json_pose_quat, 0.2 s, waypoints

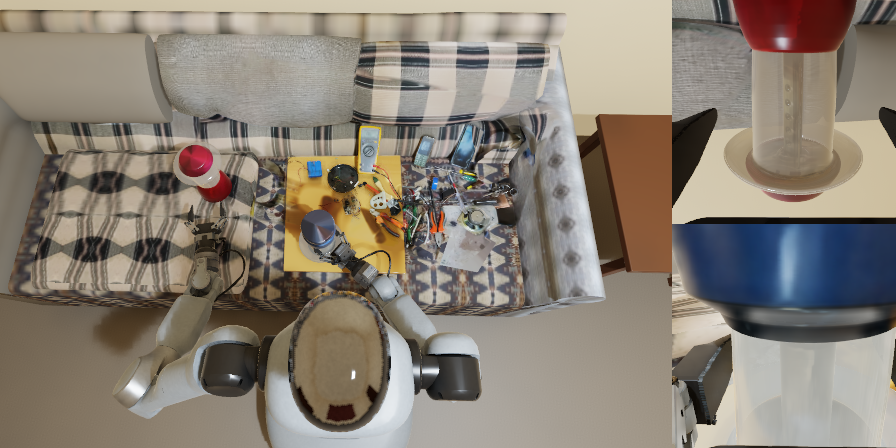R 412 87 65, 63 77 1, 77 -63 0, 80. L 497 470 118, 98 16 -10, -16 99 0, 97. Camera 16 -3 1389, 31 2 -95, 3 -100 -1
{"right": {"position": [0.412, 0.087, 0.065], "rotation": [0.305, -0.635, -0.300, -0.643], "gripper": 0.080}, "left": {"position": [0.497, 0.470, 0.118], "rotation": [0.670, -0.062, 0.738, 0.054], "gripper": 0.097}}

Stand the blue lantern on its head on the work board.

{"right": {"position": [0.411, 0.087, 0.056], "rotation": [0.304, -0.635, -0.303, -0.642], "gripper": 0.039}, "left": {"gripper": 0.098}}
